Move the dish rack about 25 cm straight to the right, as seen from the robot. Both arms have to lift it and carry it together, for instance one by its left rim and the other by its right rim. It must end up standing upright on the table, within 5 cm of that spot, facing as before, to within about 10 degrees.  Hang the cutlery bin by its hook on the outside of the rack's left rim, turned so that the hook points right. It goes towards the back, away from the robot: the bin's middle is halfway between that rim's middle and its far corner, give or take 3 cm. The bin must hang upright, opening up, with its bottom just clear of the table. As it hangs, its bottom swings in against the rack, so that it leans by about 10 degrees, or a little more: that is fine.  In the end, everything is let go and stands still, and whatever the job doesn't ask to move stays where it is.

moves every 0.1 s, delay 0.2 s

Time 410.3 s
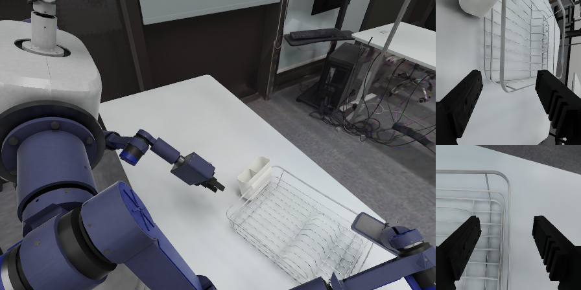C543 R610673335537582544576500435040e512655273 L500676378576562481549425456040e374667429

hold
hold
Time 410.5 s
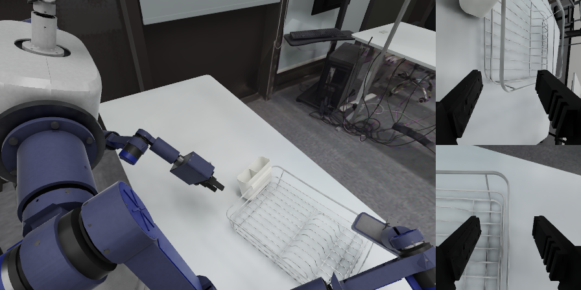C543 R610673335537582544576500435040e512655273 L500676378576562481549425456040e374667429

hold
hold
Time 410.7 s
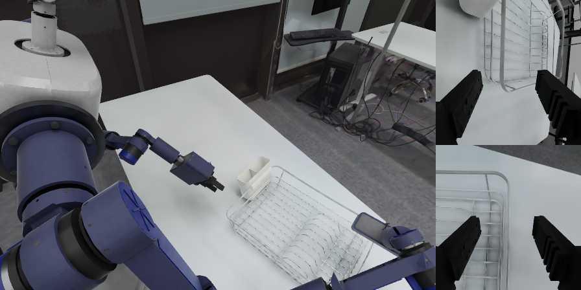C543 R610673335537582544576500435040e512655273 L500676378576562481549425455040e374667429

hold
hold
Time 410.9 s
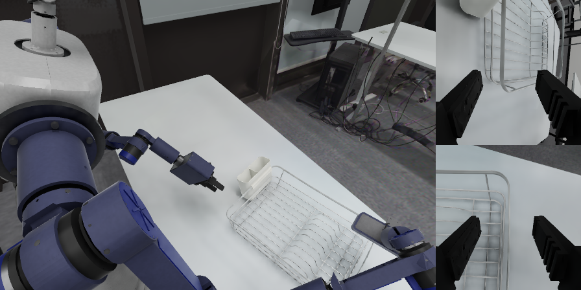C543 R610673335537582544576500435040e512655273 L500676378576562481549425455040e374667429

hold
hold
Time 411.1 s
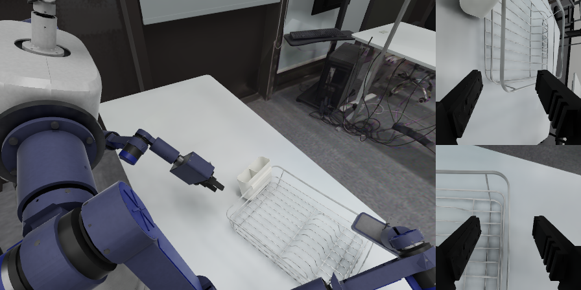C543 R610673335537582544576500435040e512655273 L500676378576562481549425455040e374667429

hold
hold
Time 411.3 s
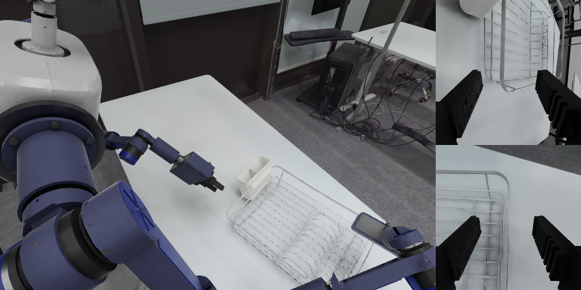C543 R610673335537582544576500435040e512655273 L500676378576562481549425455040e374667429

hold
hold
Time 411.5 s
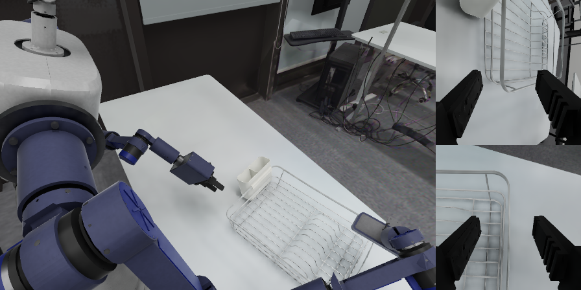C543 R610673335537582544576500435040e512655273 L500676378576562481549425455040e374667429

done
